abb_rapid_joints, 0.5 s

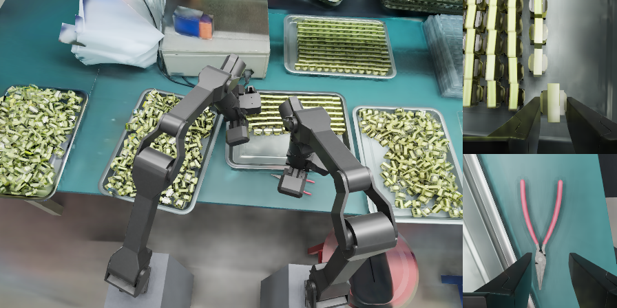R joints 15 103 75 -67 6 121, 298 -166 75, -5 -13 -99, -96 26 2, 27. L joints -22 135 116 -60 24 58, 443 -20 62, 3 -44 -90, -99 -13 3, 15. Camera -36 -1 853, 44 2 -90, 8 -100 2
T_ROB_R: MoveAbsJ [15.4,103.2,74.9,-66.8,6.2,120.9], vmax, fine, tool0;
T_ROB_R: g_MoveTo 26.6;
T_ROB_L: MoveAbsJ [-21.6,135.2,116.4,-59.6,24.0,58.3], vmax, fine, tool0;
T_ROB_L: g_MoveTo 14.8;

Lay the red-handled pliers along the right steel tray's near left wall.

T_ROB_R: MoveAbsJ [15.5,104.1,75.4,-67.4,6.5,121.0], vmax, fine, tool0;
T_ROB_R: g_MoveTo 26.9;
T_ROB_L: MoveAbsJ [-21.6,136.0,116.5,-59.1,24.0,60.0], vmax, fine, tool0;
T_ROB_L: g_MoveTo 8.5;
